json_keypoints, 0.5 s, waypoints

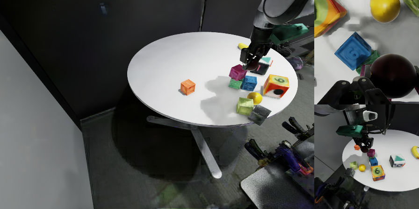R 514 -52 155, 0 -2 -100, 4 100 -2, 55. Camera 157 540 548, 64 -25 -72, -44 -90 -8
{"arm": {"points": [514.7, -49.3, 274.8, 512.8, -89.2, 155.6, 515.8, -14.3, 154.1]}}

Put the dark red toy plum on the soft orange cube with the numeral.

{"arm": {"points": [435.2, -180.3, 270.4, 434.9, -197.3, 150.4, 435.5, -162.4, 150.5]}}
